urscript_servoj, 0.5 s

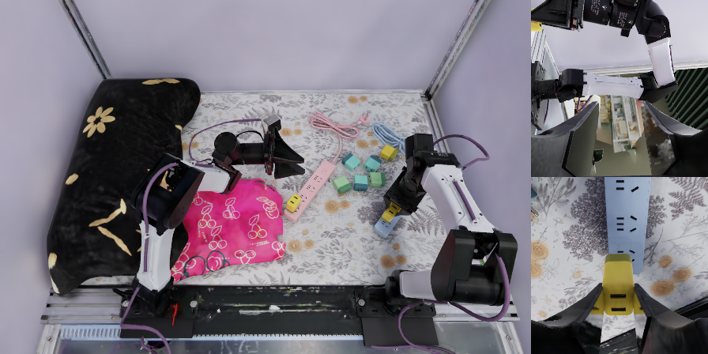R joints -6 78 56 -57 6 35, 234 -324 105, 20 -12 -97, -64 -76 -3, 26. L joints -30 119 60 77 62 -111, 295 -59 233, -7 -99 13, 7 12 99, 43. Camera -178 19 964, 51 1 -86, 0 -100 -1
servoj([-0.0968, 1.3564, 0.9750, -0.9912, 0.1046, 0.6033]) # right
rq_move(178) # right
servoj([-0.5260, 2.0695, 1.0518, 1.3401, 1.0845, -1.9432]) # left
rq_move(128) # left

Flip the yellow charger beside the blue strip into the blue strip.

servoj([-0.0912, 1.3702, 0.9607, -0.9815, 0.1083, 0.6075]) # right
rq_move(220) # right
rq_move(125) # left
